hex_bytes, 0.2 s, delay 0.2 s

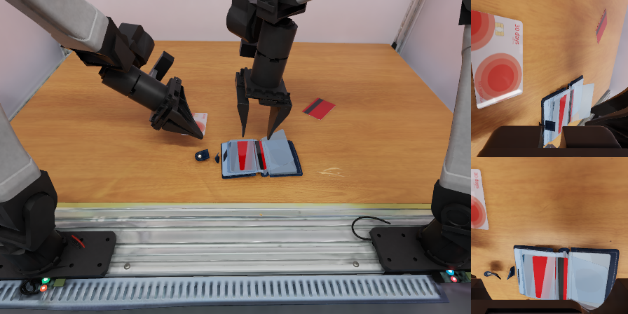R 49 355 417, -15 99 -3, 99 15 4, 48. L -69 369 424, 78 62 3, 62 -78 5, 0. Camera 425, 2 71 70, 100 -2 0

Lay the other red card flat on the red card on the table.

7F18AE7CA9707F47EC90B800800800800800800FFF
